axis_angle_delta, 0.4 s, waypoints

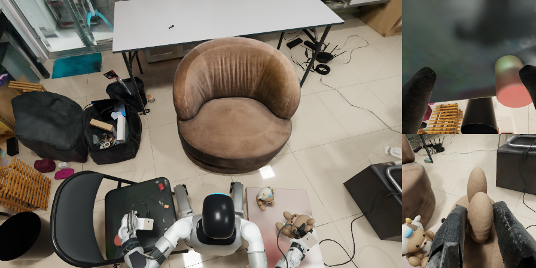R 36 -419 601, 76 -61 -25, -65 -74 -16, 20. L 22 381 555, 10 14 -99, -99 -2 -10, 74. Camera -171 46 1637, 56 3 -82, 5 -100 -1

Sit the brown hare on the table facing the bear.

right position: -4.8 -3.2 -5.8; rotation: -0.39 0.38 -0.84 18.3; gripper: 0.0
left position: -4.1 4.4 -1.4; rotation: 0.50 0.35 0.79 16.3; gripper: 7.4
